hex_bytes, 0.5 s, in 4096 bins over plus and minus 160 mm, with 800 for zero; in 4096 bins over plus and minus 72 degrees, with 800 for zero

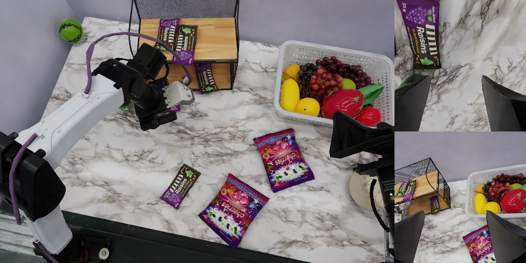R 269 385 150, 7 8 99, 95 30 -9, 86. L -137 687 296, 26 96 12, 26 5 -97, 72. Camera 779, -1 94 33, 100 1 0

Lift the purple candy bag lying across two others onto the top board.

8008008008008008000007FB62E93A7F68027F3282
